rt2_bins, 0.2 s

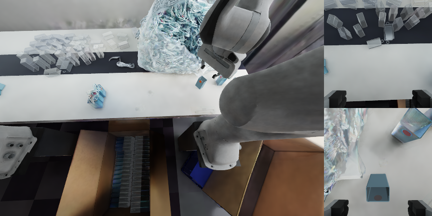R 306 -481 119, -8 14 -99, -82 -57 -1, 69. L 327 467 326, 0 -1 -100, -2 -100 1, 78. Camera -76 -224 523, 41 -1 -91, -4 -100 0

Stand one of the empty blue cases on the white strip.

0 128 128 128 128 128 128 19 128 128 128 128 128 128 0
